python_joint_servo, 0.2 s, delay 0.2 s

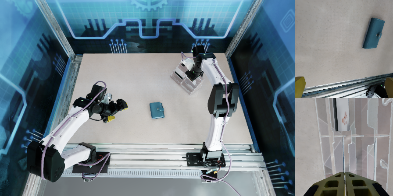R joints 5 119 105 -59 1 -33, 469 -265 119, 29 2 -96, 60 -79 16, 1. L joints -19 65 47 -47 26 -47, 214 156 139, 21 -53 -82, 32 -76 57, 93. Camera -159 -6 953, 50 1 -87, 1 -100 -1
right.servo_j([0.091, 2.083, 1.828, -1.021, 0.013, -0.583])
right.gripper.move(0.001)
left.servo_j([-0.325, 1.127, 0.813, -0.826, 0.459, -0.828])
left.gripper.move(0.093)

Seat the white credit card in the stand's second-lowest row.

right.servo_j([0.074, 2.120, 1.909, -1.102, -0.042, -0.596])
right.gripper.move(0.000)
